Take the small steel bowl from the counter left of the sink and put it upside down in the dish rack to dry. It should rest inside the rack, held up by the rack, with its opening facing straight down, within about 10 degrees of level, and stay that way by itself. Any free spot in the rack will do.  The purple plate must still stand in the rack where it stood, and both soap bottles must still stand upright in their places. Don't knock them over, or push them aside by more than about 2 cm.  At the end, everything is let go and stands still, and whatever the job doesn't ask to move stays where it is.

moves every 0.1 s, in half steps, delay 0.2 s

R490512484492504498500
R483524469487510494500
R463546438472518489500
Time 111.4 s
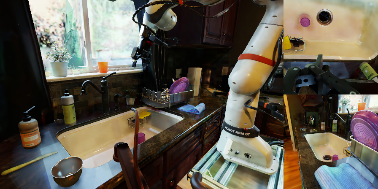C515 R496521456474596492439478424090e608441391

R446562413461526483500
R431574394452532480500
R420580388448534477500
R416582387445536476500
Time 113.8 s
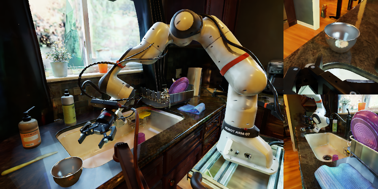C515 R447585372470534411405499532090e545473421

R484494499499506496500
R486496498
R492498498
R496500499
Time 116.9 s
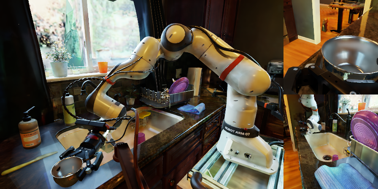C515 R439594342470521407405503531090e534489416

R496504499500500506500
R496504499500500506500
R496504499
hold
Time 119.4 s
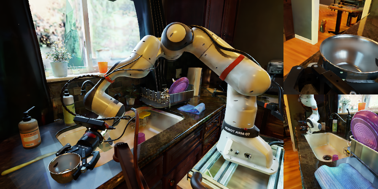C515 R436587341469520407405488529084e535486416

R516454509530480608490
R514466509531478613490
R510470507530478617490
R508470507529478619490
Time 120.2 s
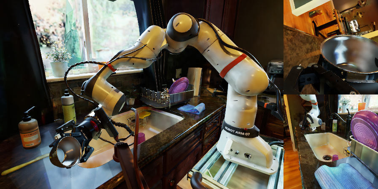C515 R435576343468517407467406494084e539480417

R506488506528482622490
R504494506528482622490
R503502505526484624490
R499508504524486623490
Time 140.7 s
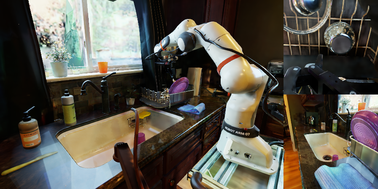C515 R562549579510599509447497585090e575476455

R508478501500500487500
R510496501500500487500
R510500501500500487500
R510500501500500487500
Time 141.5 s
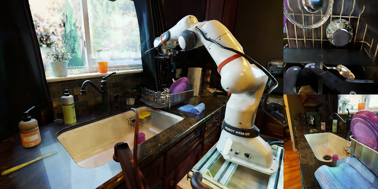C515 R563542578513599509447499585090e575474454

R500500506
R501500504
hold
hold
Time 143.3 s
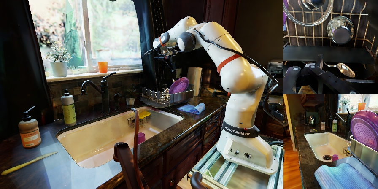C515 R563542579515598509448500585090e575476455

done
